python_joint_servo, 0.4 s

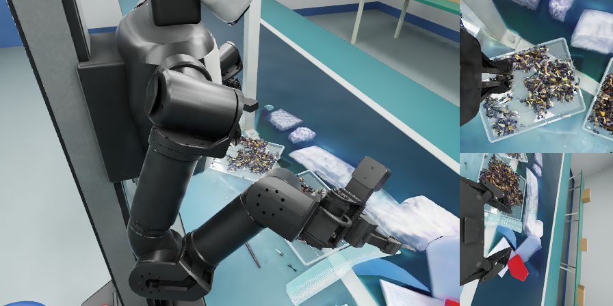R joints 20 -8 -27 -154 19 71 60, 372 -335 225, 77 21 -60, 27 -96 1, 92. L joints -39 80 -72 -127 43 56 -14, 272 322 18, 8 -15 -99, -88 -47 0, 6. Camera -92 -696 812, 25 75 -61, 95 -32 0
right.servo_j([0.343, -0.138, -0.471, -2.683, 0.330, 1.238, 1.043])
right.gripper.move(0.092)
left.servo_j([-0.679, 1.404, -1.265, -2.211, 0.757, 0.977, -0.245])
left.gripper.move(0.006)

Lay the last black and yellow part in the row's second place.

left.servo_j([-0.724, 1.446, -1.219, -2.316, 0.848, 1.068, -0.228])
left.gripper.move(0.000)
